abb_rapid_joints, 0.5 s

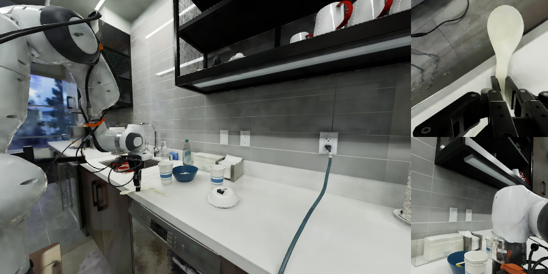R joints 29 8 8 -140 -3 148 69, 383 301 13, 0 0 -100, 47 88 0, 12. Camera 111 -438 359, 74 67 -9, 67 -74 0
MoveAbsJ [29.1,7.9,8.5,-140.1,-2.8,147.9,68.7], vmax, fine, tool0;
g_MoveTo 12.2;

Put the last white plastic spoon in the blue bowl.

MoveAbsJ [31.6,-2.8,10.0,-141.2,-1.5,138.9,71.9], vmax, fine, tool0;
g_MoveTo 0.3;
